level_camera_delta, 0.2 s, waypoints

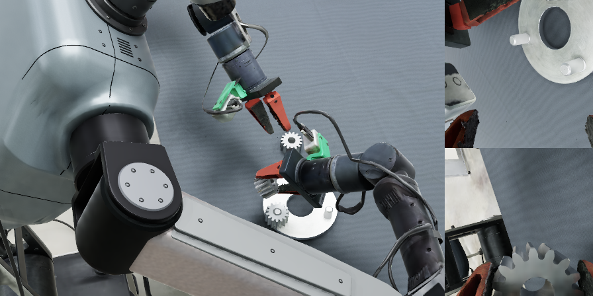R 83 950 611, -71 64 30, 63 76 -16, 42. L 100 921 716, 51 64 -58, -41 77 49, 58. Camera 1049, 0 81 59, 100 0 0

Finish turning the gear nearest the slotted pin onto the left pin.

R514495508493507509458 L498497492503503491501
